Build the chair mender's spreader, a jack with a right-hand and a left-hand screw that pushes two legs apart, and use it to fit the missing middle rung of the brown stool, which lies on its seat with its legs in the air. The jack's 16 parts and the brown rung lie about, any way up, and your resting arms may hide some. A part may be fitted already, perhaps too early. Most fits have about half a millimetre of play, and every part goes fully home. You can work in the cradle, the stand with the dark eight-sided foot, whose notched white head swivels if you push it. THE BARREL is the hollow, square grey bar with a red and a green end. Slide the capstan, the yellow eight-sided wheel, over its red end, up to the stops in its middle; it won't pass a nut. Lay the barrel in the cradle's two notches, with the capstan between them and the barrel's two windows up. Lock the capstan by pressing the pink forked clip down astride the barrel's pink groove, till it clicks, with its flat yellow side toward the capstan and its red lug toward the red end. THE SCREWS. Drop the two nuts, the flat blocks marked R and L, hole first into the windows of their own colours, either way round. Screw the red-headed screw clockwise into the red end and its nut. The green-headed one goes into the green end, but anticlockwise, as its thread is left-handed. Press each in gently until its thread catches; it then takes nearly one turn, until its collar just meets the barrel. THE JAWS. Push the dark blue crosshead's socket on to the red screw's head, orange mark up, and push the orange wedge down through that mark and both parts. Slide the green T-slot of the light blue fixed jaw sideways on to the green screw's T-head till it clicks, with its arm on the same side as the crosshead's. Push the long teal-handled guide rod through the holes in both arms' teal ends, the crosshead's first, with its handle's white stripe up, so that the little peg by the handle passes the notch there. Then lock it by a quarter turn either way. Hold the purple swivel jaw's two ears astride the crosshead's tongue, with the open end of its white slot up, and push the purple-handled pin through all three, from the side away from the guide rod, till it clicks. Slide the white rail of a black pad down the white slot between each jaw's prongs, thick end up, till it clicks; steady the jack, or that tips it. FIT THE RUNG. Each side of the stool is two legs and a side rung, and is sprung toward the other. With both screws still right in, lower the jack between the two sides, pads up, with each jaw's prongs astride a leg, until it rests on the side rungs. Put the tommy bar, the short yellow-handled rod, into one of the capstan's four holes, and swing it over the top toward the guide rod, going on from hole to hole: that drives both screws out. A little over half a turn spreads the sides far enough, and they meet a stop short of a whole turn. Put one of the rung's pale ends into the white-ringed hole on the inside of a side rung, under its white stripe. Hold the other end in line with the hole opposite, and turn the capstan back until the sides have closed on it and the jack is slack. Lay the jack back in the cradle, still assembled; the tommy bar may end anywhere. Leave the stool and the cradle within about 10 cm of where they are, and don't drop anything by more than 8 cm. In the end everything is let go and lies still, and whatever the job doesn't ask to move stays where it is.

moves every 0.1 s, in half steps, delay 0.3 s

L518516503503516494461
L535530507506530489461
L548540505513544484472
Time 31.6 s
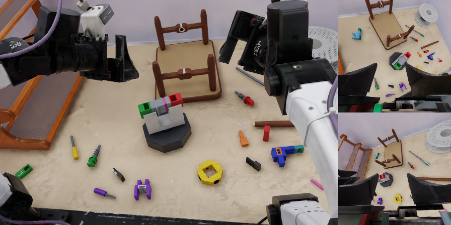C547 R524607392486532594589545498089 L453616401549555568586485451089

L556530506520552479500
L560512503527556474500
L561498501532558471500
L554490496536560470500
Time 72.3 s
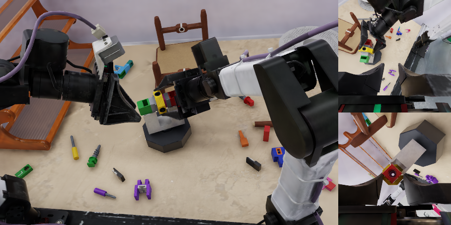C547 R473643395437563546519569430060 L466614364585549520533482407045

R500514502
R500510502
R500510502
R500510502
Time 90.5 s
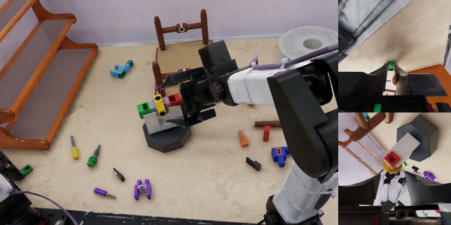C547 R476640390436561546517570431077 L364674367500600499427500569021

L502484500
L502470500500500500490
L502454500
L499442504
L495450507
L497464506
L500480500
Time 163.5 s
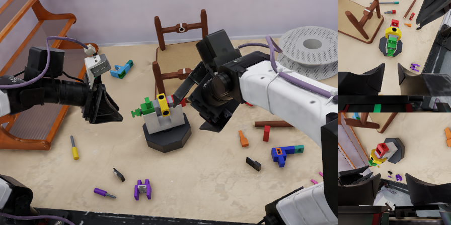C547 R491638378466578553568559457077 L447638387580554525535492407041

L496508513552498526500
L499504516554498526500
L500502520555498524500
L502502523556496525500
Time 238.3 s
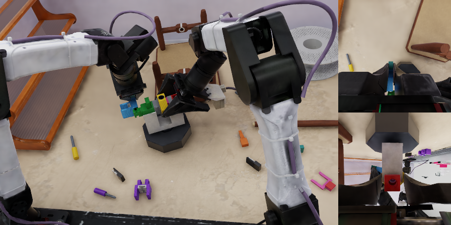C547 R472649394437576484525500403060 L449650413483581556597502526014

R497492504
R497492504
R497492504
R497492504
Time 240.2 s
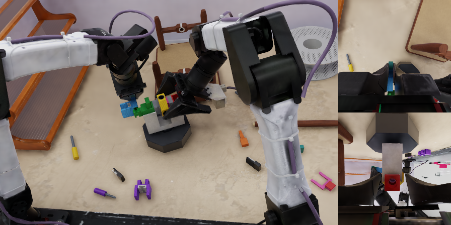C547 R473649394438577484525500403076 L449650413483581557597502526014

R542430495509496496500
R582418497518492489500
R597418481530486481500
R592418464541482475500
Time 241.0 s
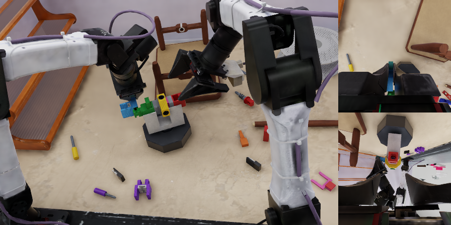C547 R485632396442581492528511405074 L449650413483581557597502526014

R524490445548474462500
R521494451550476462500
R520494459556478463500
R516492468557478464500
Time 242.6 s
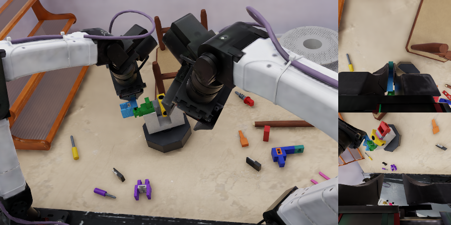C547 R489625363478584550583543465057 L449650413483581557597502526014

R479504539571492477500
R474504542571492478500
R471508549571492480500
R466506553572492483500
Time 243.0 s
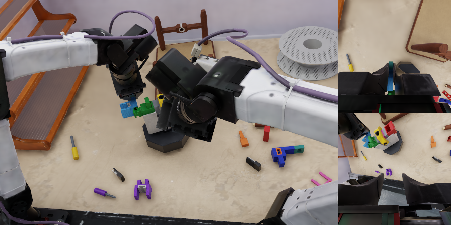C547 R486630361482573566592536486057 L449650413483581557597502526014

R457514559572490485500
R450522564570490484500
R448524572565492488500
R445518575562492493500
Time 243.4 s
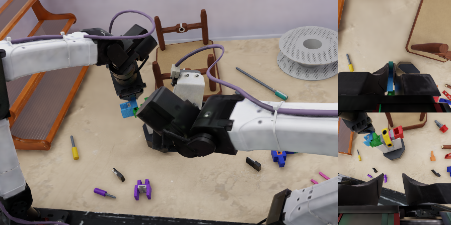C547 R481637363481558579597524505057 L449650413483581557597502526014

R448502572559494501500
R453490569552496507500
R464478561545500512500
R474470554538504515500
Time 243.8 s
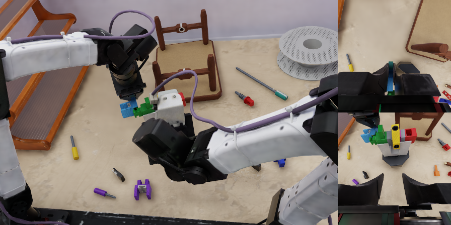C547 R475651370479543588598506521057 L449650413483581557597502526014

R482470543532504516500
R488476534526504513500
R493480527522506512500
R496482522518504511500
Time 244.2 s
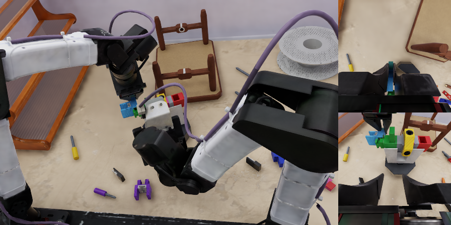C547 R469655377475531592596500527057 L449650413483581557597502526014

R497484518516504511500
R499486518516504511500
R499488518515504509500
R499488514513504508500
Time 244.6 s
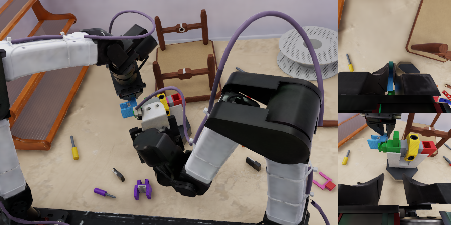C547 R466656380474525593596498528057 L449650413483581557597502526014

R502480511510506510500
R502476509510506512500
R503476507510506512500
R505476507510506512500
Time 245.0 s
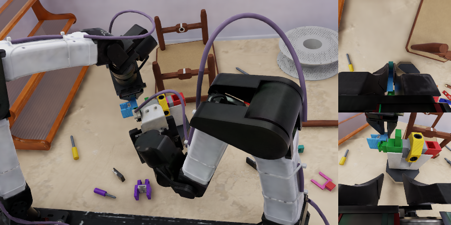C547 R466658382473523593596496529057 L449650413483581557597502526014

R505478505508506510500
R505480505508506510500
R508484503506506509500
R509488504505506507500
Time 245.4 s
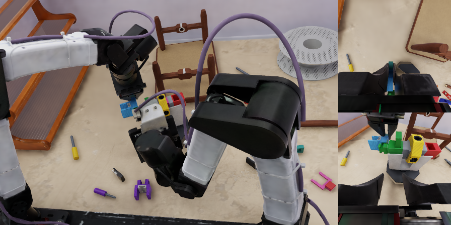C547 R465657382472521594596497529057 L449650413483581557597502526014

R510494502504506503500
R508496501
R504500501
hold
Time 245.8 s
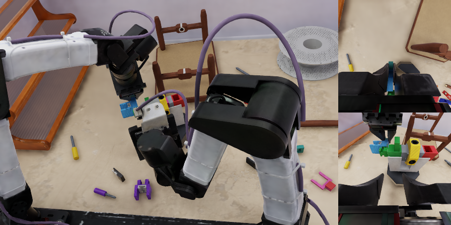C547 R465655382472518594596500528057 L449650413483581557597502526014

R500504498
R500504498
R498504498
R498504498
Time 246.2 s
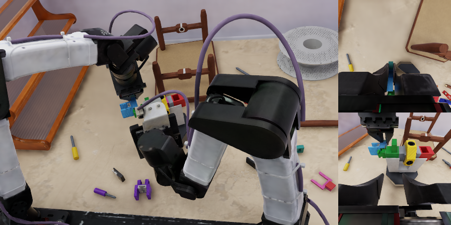C547 R466654383475517595597500526057 L449650413483581557597502526014

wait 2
R496506509496502499500 L500494500506502501490
R494510519 L500488502512504500490
R491510525496504499500 L500484502516504501490
R489504524 L495486503514504503490
R484496521 L494492501513504504490
R484494521 L494500501511504506490
R483494523 L492504499511502508490
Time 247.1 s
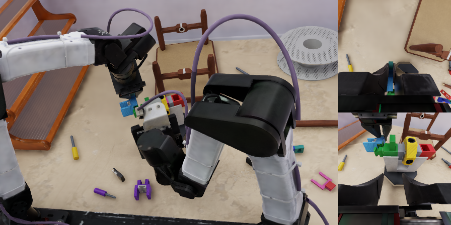C547 R467657385477519595597498524057 L450648413485579559597499526014

R483494525 L492500499511502506490
R481494525499496506500 L492498499511502506490
R480490521499496506500 L490500500509502506490
R481490515499496504500 L492502501507502505490
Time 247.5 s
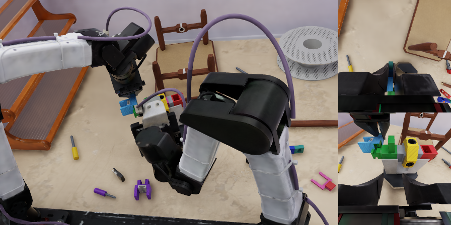C547 R467658387479519596597498522057 L450646413486577562597498525014

R482490509 L492506501505502507490
R482490509 L492508501505502507490
R482490509 L490510500505502507490
R482492509 L492508501503502507490
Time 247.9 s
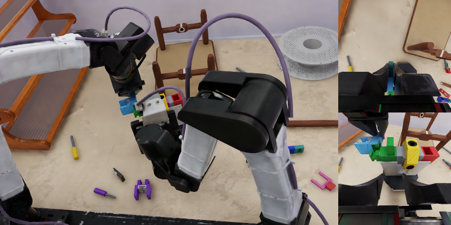C547 R466658388479519596598498522057 L450645413486576564597497524014

R482490509499496504500 L496502501
R482490509499496504500 L500496502
R482490509499496504500
R482490509499496504500
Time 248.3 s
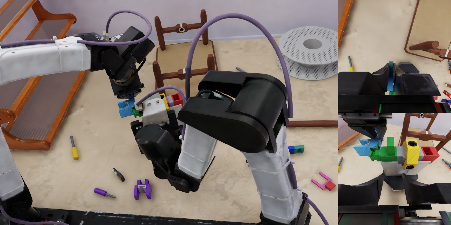C547 R466658388479519596598498522057 L449647413484575565597500523014

R482490509499496504500
R482490509499496504464
R482490509499496504464
R482490511501496504474
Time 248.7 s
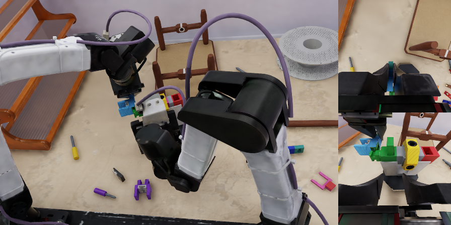C547 R466658388479519596598498522057 L449646413484574565597500523014

R493488515
R492486513503500507500
R492486513503500507500
R492486513503500507500
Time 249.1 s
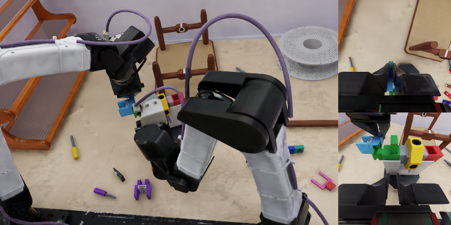C547 R465658388477521595597497524022 L449646413484574565597500523014

R492486513503500507500
R492486513503500507500
R492486513503500507500
R492486513503500507500
R492486513503500507500
R492486513503500507500
R492486513503500507500
R492486513503500507500
R494490509501500504500 L500498498502498500490
R497492506 L501496496504498501490
R499494504502500502500 L499496496506496501490
R499494504 L497494493508496501490
R499494504 L493494495508494501490
R499494506 L491498496506494501490
R499494506 L492502499506494503490
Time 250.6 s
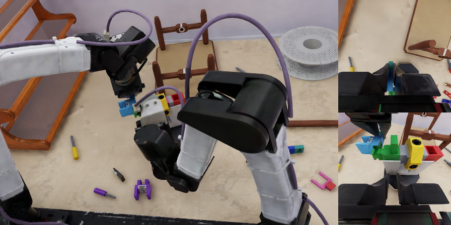C547 R465658388477521595597497524022 L450646412485573566597500523014

R499494504 L492506499504494503490
R499494504 L492508499501496504490
R499494504 L492510499
R499494504 L490510498
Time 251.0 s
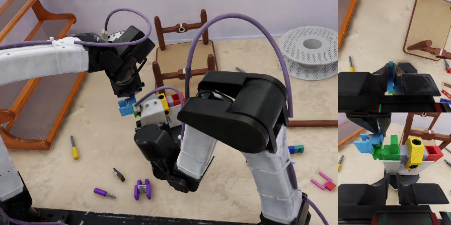C547 R465658388477521595597497524022 L450644412485572568597498523014

R499494504 L492510499
R499494504 L492510499
R499494504 L496506499
R499494504 L498506500
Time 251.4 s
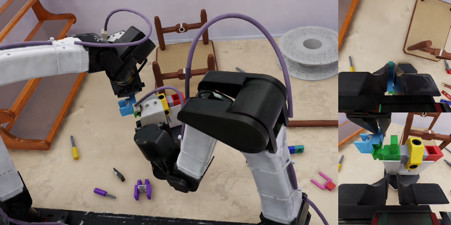C547 R465658388477521595597497524022 L449644412484571568597498524014

R499494504 L500504500
R499494504 L500504500
R499494504 L500504500
R499494504 L500504500
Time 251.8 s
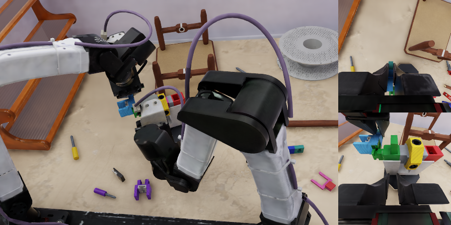C547 R465658388477521595597497524022 L449644412483571568597499525014

R499494504 L500504500
R499494504 L500504500
R499494504 L500504500
R499494504 L500504500
R499494504 L500504500
R499494504
R499494504
R499494504
R499494504
R499494504
R499494504
R499494504 L500504502498498500490
R499494504 L498506502496498497490
R499494504 L500508502
R499494504 L502506498495500495490
R499494504 L502504498495500495490
R499494504 L502504498495500495490
R499494504 L502504498495500495490
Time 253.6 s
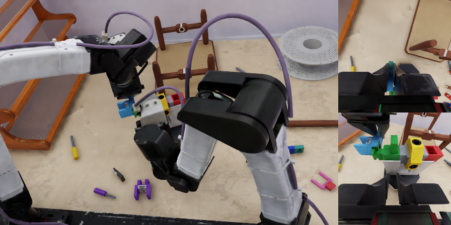C547 R465658388477521595597497524022 L449645411482571568597500525014

R499494504 L502504498494500497490
R499494504
R499494504
R499494504
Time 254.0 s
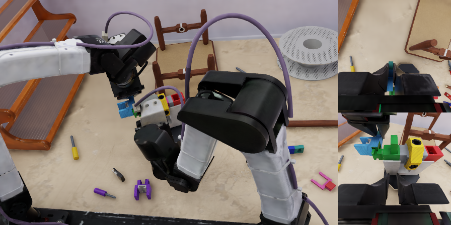C547 R465658388477521595597497524022 L449646411483572567597500525014

R499494504 L504494501
R499494504 L504494503
R499494504 L504494503
R499494504 L504492503
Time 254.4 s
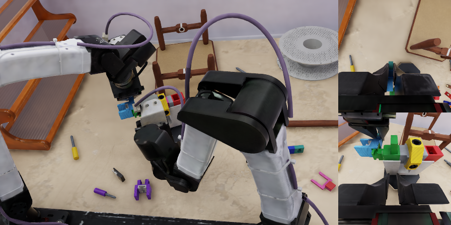C547 R465658388477521595597497524022 L448647411483573566597501525014

R499494504 L504492503
R499494504 L504492503
R499494504 L504494503
R499494504 L504496503
R499494504
R499494504
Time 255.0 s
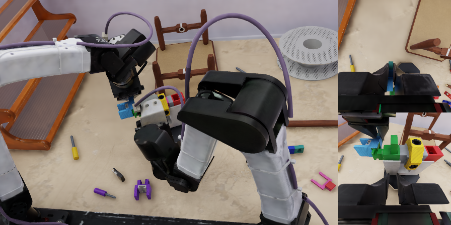C547 R465658388477521595597497524022 L448646411483574565597500525014

R499494504 L504496501504500499490
R499494504 L504494499506500501490
R499494504 L504494499506500501490
R499494504 L502492500508498501490
R499494504 L500490502509498504490
R499494504 L500488502511498504490
R499494504 L500488502511498504490
R499494504 L500490502509498504490
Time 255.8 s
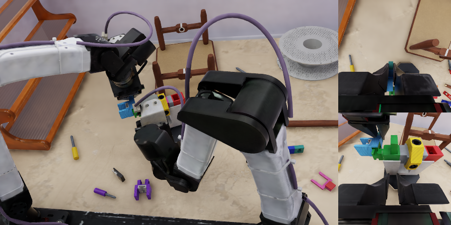C547 R465658388477521595597497524022 L449646411483574566597500525014

R499494504 L500492502508498503490
R499494504 L500492502508498501490
R499494504 L500492502508498501490
R499494504 L500494502506500501490
